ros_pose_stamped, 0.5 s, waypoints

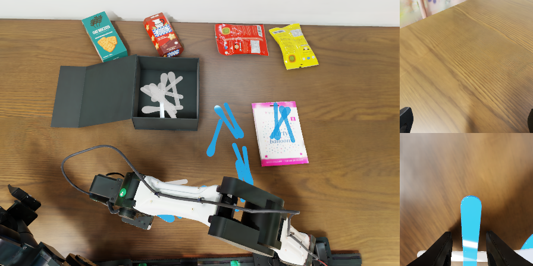R 153 111 14, 0 -1 -100, 90 -43 0, 28. L 181 430 141, 67 59 -46, 66 -75 1, 90. Camera 31 45 924, 33 -10 -94, -11 -99 7
right_pose: {position: {x: 0.1533, y: 0.1115, z: 0.0137}, orientation: {x: 0.845, y: 0.535, z: -0.004, w: 0.004}}
right_gripper: {position: 0.0283}
left_pose: {position: {x: 0.1810, y: 0.4301, z: 0.1408}, orientation: {x: -0.799, y: -0.304, z: -0.486, w: 0.181}}
left_gripper: {position: 0.0896}

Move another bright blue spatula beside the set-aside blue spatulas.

right_pose: {position: {x: 0.1533, y: 0.1115, z: 0.0387}, orientation: {x: 0.845, y: 0.535, z: -0.009, w: 0.009}}
right_gripper: {position: 0.0000}
left_pose: {position: {x: 0.1806, y: 0.4300, z: 0.1400}, orientation: {x: -0.800, y: -0.305, z: -0.485, w: 0.179}}
